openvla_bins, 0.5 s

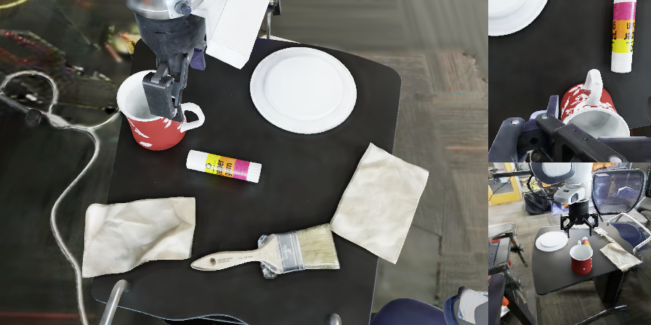R -80 -99 535, 0 44 90, -27 87 -42, 88. Camera 560, 1 -45 -90

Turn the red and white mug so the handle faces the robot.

128 128 128 128 128 128 255
